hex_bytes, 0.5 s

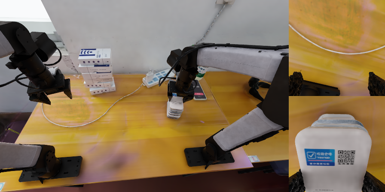R 182 455 343, 2 100 -2, 99 -2 -13, 63. L -312 392 283, 1 100 0, 92 -1 38, 76. Camera 553, 4 78 62, 100 -6 0

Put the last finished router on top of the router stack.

7FC80580780080080070580080080080080080030B
